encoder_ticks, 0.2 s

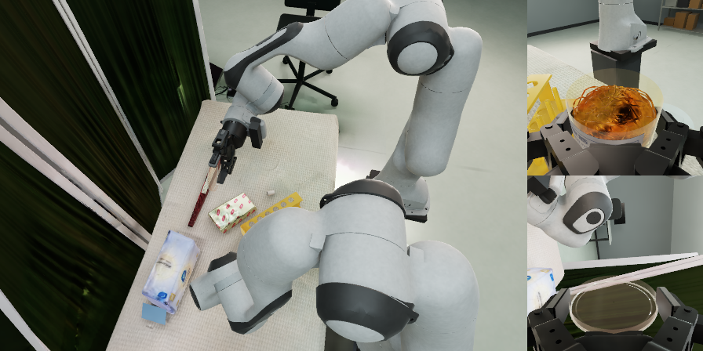R joints -6 14 6 -125 89 96 91, 541 -4 321, 5 100 -6, 8 5 100, 81. L joints -10 27 8 -132 -48 95 123, 307 68 95, -63 -69 -36, -73 68 -2, 78. Camera 319 378 1002, 12 -51 -85, -97 -24 0
1983,2205,2116,625,3063,3135,3079,81,1937,2354,2136,542,1502,3125,3442,78

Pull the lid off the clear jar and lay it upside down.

1979,2202,2111,623,3033,3121,3345,41,1918,2374,2131,519,1553,3166,3473,38
